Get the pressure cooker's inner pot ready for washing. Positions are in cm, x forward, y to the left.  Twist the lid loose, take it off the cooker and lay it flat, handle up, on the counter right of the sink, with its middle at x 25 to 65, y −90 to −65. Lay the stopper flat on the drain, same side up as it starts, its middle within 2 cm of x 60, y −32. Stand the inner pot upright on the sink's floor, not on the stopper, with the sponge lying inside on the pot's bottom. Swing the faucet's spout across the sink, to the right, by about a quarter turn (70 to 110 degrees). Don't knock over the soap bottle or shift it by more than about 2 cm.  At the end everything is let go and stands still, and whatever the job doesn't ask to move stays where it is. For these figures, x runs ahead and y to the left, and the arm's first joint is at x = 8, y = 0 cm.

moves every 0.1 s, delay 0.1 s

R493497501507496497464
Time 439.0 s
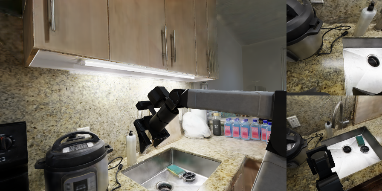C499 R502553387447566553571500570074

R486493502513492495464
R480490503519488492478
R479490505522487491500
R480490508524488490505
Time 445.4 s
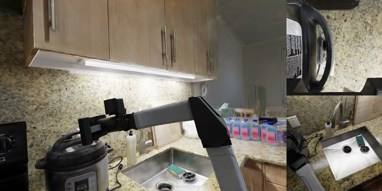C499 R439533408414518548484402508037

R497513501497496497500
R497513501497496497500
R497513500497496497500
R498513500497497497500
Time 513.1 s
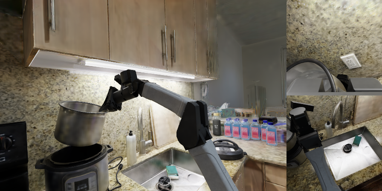C499 R447517413416526547553552567008

R501497501
R502492502
R502492502
R502492502
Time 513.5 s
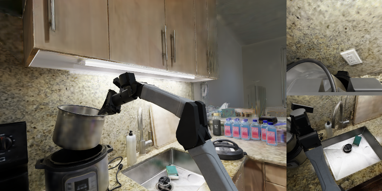C499 R446520413415528545552553566008

R502492502
R502493502
R502493501
R501493501
R501493500
R502493499
R502493499
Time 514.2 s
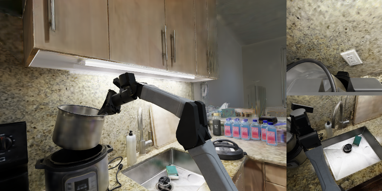C499 R446520413415527545552553567008

R502494499
R502495499
R503495499
R515486496
R527476492
R540476492
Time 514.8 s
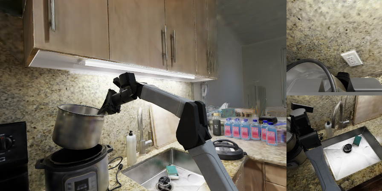C499 R446518413415526545552553567008

R551480493
R555489494
R550499497499498497492
R544507499499497497492
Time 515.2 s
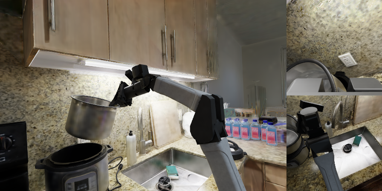C499 R462510412415523548552553566008

R541512500499496497492
R528513500498496497492
R529509500499496498492
R532506499500496499492
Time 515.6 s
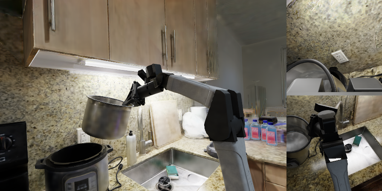C499 R476511414416525549554553565008

R539508497499495498492
R532506497499496498492
R531508499499496498492
R532516499497496497492
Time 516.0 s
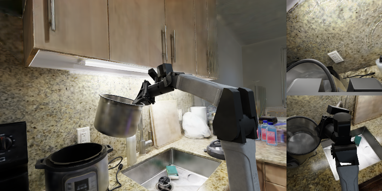C499 R488509415416523550554552566008

R536523500495495496492
R529521502495496496492
R529526504495497496492
R528531503494497495492
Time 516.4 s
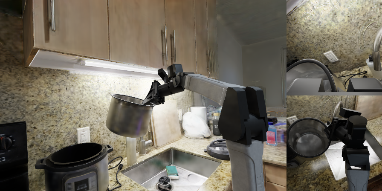C499 R499510418417522551555551567008

R532536503493497495492
R525530503493497496492
R525533506493498495492
R523536507493498495492
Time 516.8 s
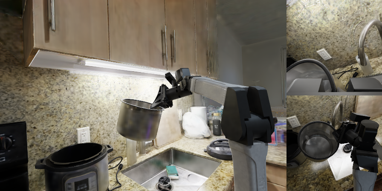C499 R510516421419524553557549566008

R526543509492498494492
R521540507491498495492
R522541510492499495492
R520544511491499495492
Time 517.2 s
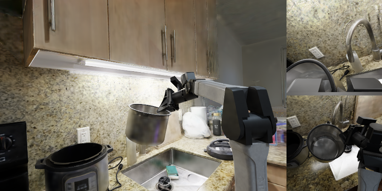C499 R518521425421527556561546564008

R523552514489499495492
R519547512489499495492
R520550515489499495492
R520555517488499496492
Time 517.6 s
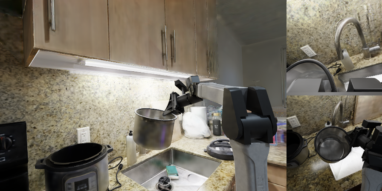C499 R526527429425530559566542563008

R524561519487499495492
R520556516487499496492
R520556516488499496492
R519557514488499497492
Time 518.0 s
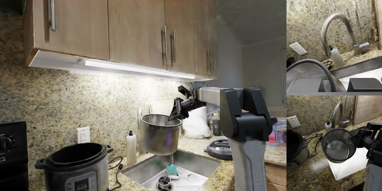C499 R533535434428534561569540560008

R523560516488500497492
R519555513488499498492
R517559512488499498492
R514561509489499498492
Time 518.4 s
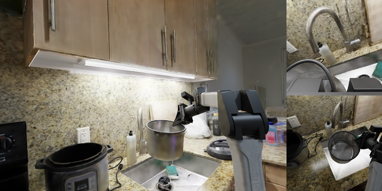C499 R539543439432538562573538557008

R515566509489499498492
R513559507488499499492
R512562506489499499492
R510564504490499499492
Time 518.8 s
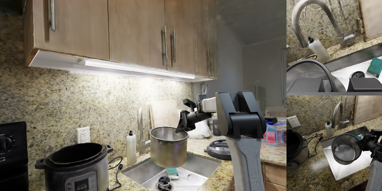C499 R544554443434540563575537556008

R509569503490499499492
R507574502489499500492
R506576501489499500492
R504574499490499500492
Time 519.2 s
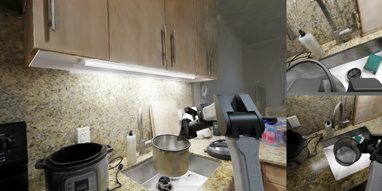C499 R546566444434541563575536555008

R502573497490499500492
R502572497491499500492
R502571497492499500492
R502573496492499501492
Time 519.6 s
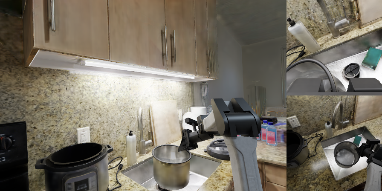C499 R546581445434542563575536555008

R501572494491499501492
R501569494491499501492
R501555493491499501492
R501549492491499501492
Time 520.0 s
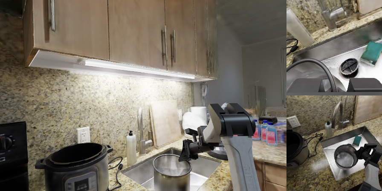C499 R546595445434542563575536555009

R501546491491499501492
R501548490491499501492
R500551487489499501492
R500547484487499501492
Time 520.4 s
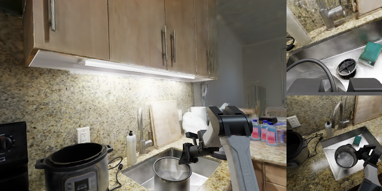C499 R547599447435540564576534556009

R500543485487499501492
R500541485488499501492
R500542486488499501492
R500545484488499501492
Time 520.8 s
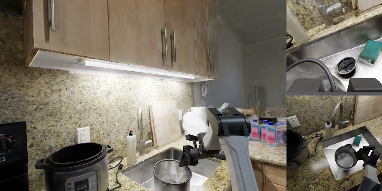C499 R547602447435540564576534556009

R499547483487499501492
R499546482487499501492
R500542483487499501492
R500538484487499501492
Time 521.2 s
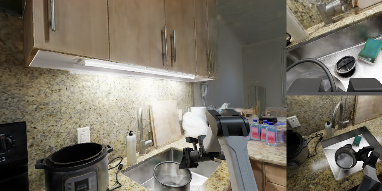C499 R547605447435540564576534556009

R500535484487499501492
R499535484487499501492
R499535484487499501492
R500535484487499501492
R499532484488499501492
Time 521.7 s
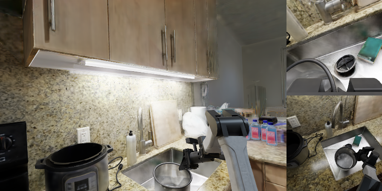C499 R547607447434541563576535555009

R500523486490499501492
R499513488492499501492
R499507490494499501492
R498505492496499502492
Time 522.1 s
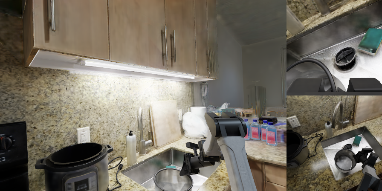C499 R547614444434546560575538553009

R498503495497500502492
R498501497
R498500498
R498500498
R498500498
R498500498
R498499499
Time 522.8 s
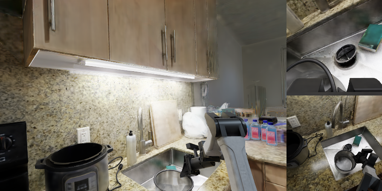C499 R547614443434547559575540552009

R499498500
R499498501
R499498501
R499498501
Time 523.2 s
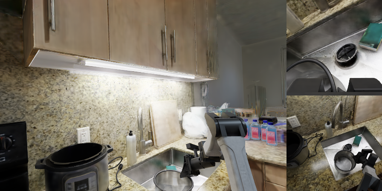C499 R547615443434547559575541552009

hold
hold
hold
R500499501501499499540
R500499501501499499540
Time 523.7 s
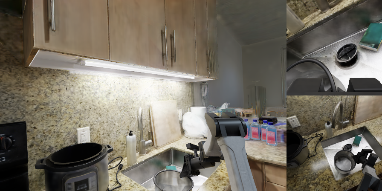C499 R546614443433546558574542552011

R501500502501500499540
R505502504502501496538
R506503505502502495520
R506503505502502495510
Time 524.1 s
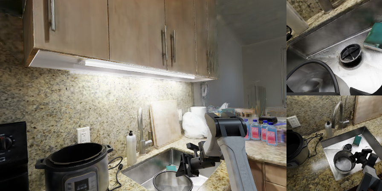C499 R545613442431544557572545553069

R506503505502502495500
R506502504502502496500
R504502504501501497500
R503501503
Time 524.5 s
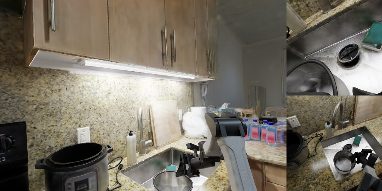C499 R546614442432545558573543553074

R505477504
R507455505
R508447515499504498500
R507445524500508495500
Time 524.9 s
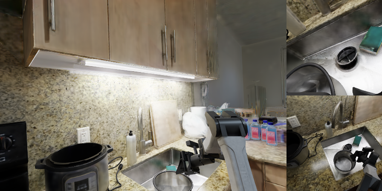C499 R548606447434546559575540553074

R502473529498511494500
R499503528494514493500
R492523520491513495500
R490537522489513495500
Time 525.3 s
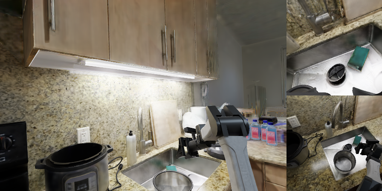C499 R551595458444546569583529548074

R492542526490515495500
R496535528493514495500
R496530531495515494500
R495527535497515493500
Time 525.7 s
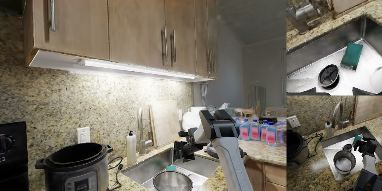C499 R549606468458555572591524534074

R495525533498514494500
R493529532497514494500
R494532532496515494500
R495531530496514494500
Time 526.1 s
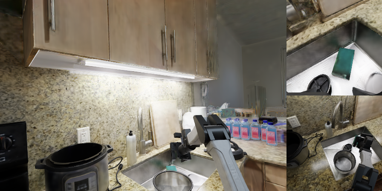C499 R548609479470556577595517525074

R495534527495515494500
R495536523494515494500
R495538521493514495500
R495535509492510497500
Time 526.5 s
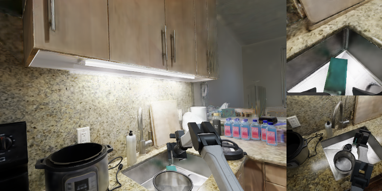C499 R548613492485555583599508512074

R496534504491509497500
R496532502491508497500
R495530504493507498500
R492531501492506499500
